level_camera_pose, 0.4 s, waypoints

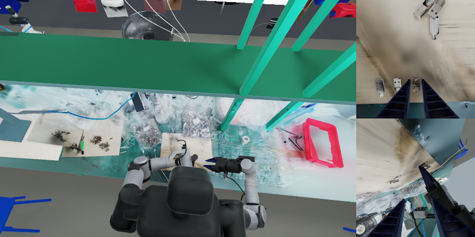R 214 1262 282, -80 58 17, -44 -37 -82, 44. L 66 1350 299, 1 99 17, 100 0 -4, 21. Camera 1367, 2 89 45, 100 -2 0
R553815321420558517456463418044 L516837325501599517600500496021

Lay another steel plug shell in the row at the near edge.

R553815321420558517456463418045 L516836325500599517600500496022
